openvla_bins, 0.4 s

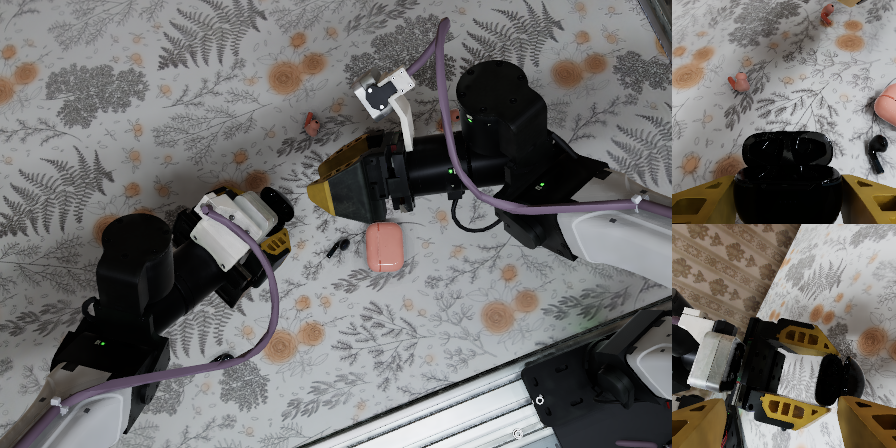R -11 -43 629, -97 12 23, 17 -41 90, 56. L -83 -5 704, 58 -51 63, 71 69 -9, 49. Camera 762, 1 -20 -98

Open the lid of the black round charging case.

128 129 128 150 118 118 139 130 127 146 123 126 109 118
